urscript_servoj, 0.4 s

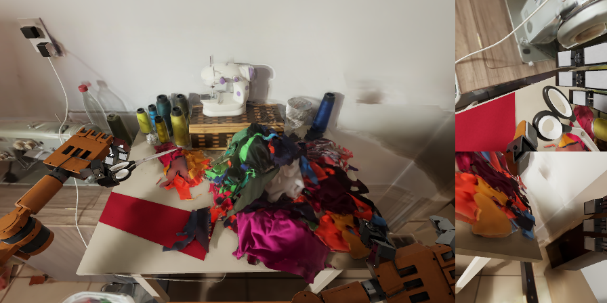R joints 93 -90 -129 -85 -109 117 122, 349 -430 101, 77 1 -64, 31 87 38, 114, tips -129 -30 147, -227 -163 111, -203 -195 108, -175 -220 96. L joints -82 -47 -83 108 -141 3 -72, 576 406 85, -9 2 -100, 84 53 -6, 62, tips -129 52 136, -176 144 119, -128 151 125, -101 174 117. Torso joints 599. Base. Camera 83 0 679, 71 0 -70, 0 -100 -1
servoj([1.6234, -1.5748, -2.2496, -1.4787, -1.8991, 2.0471, 2.1303]) # right
rq_move(0) # right
set_thumb([-0.129, -0.030, 0.147]) # right
set_index([-0.227, -0.163, 0.111]) # right
set_middle([-0.203, -0.195, 0.108]) # right
set_ring([-0.175, -0.220, 0.096]) # right
servoj([-1.4394, -0.8123, -1.4489, 1.8824, -2.4659, 0.0526, -1.2534]) # left
rq_move(123) # left
set_thumb([-0.129, 0.052, 0.136]) # left
set_index([-0.176, 0.144, 0.119]) # left
set_middle([-0.128, 0.151, 0.125]) # left
set_ring([-0.101, 0.174, 0.117]) # left
set_torso([0.599])
set_base([0.000, 0.000, 0.0000])

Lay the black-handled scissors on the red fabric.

set_index([-0.226, -0.162, 0.111]) # right
set_middle([-0.203, -0.194, 0.109]) # right
servoj([-1.3068, -0.7173, -1.6823, 1.6710, -2.6303, -0.6746, -1.1703]) # left
rq_move(127) # left
set_thumb([-0.129, 0.051, 0.136]) # left
set_base([0.000, 0.000, 0.0001])
